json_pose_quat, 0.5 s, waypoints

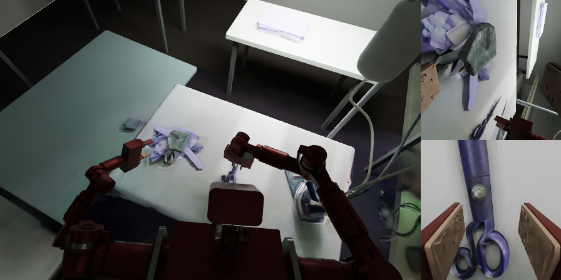R 477 -80 55, 0 -5 -100, -38 -92 5, 38. L 482 362 169, 70 -49 -52, 42 -30 85, 74. Camera -9 51 1142, 50 2 -87, 7 -100 2
{"right": {"position": [0.477, -0.080, 0.055], "rotation": [0.024, 0.980, -0.196, 0.004], "gripper": 0.038}, "left": {"position": [0.482, 0.362, 0.169], "rotation": [0.432, 0.775, 0.401, 0.229], "gripper": 0.074}}

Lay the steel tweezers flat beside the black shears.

{"right": {"position": [0.516, -0.165, 0.114], "rotation": [0.001, 0.898, -0.439, 0.003]}, "left": {"position": [0.483, 0.359, 0.168], "rotation": [0.431, 0.776, 0.404, 0.220]}}
